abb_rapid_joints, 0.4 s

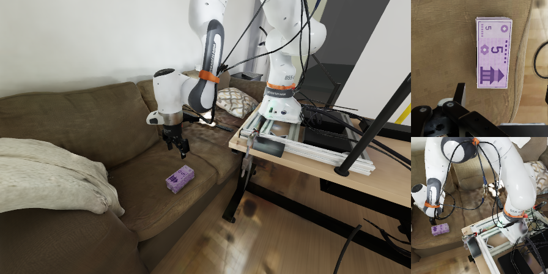R joints 52 41 4 -121 -10 162 -17, 294 467 363, 0 0 -100, -99 15 0, 88. Camera -76 812 779, 44 -70 -56, -85 -53 0
MoveAbsJ [52.0,41.2,4.4,-121.1,-10.2,162.1,-16.6], vmax, fine, tool0;
g_MoveTo 87.6;

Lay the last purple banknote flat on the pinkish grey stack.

MoveAbsJ [52.0,41.2,4.4,-121.1,-9.8,162.1,-17.2], vmax, fine, tool0;
g_MoveTo 88.0;
